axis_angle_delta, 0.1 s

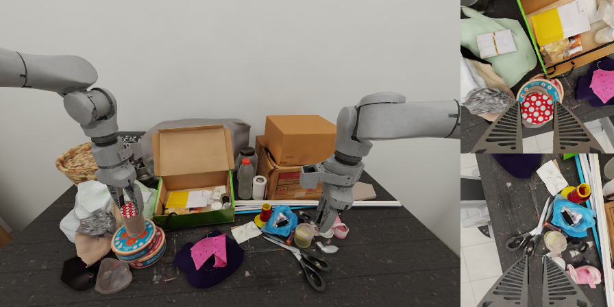R 271 -260 170, 0 0 -100, 98 -18 0, 28. L 316 347 193, 0 0 -100, -26 -97 0, 62. Base. Camera -119 26 649, 87 0 -50, 0 -100 1

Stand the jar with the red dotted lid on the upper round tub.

right position: 0.0 0.0 0.0; rotation: 0.02 1.00 0.06 0.1; gripper: 2.9
left gripper: 8.0
base: 0.0 0.0 0.0
